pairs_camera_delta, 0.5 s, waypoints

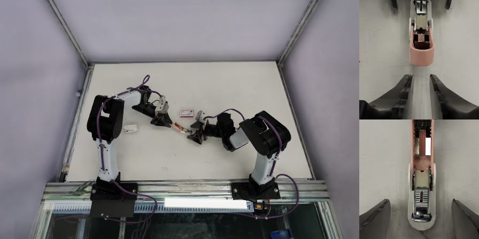R 55 58 1018, -92 -11 38, 29 -83 47, 61. L -48 21 1018, 88 42 20, -29 83 -48, 15. Camera 946, -1 -48 -88

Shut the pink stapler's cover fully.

R: position x=+0 y=-1 z=+0 grip=-9 | L: position x=+0 y=-1 z=-1 rotation rx=+0.3 ry=+0.1 rz=-0.1 grip=-1
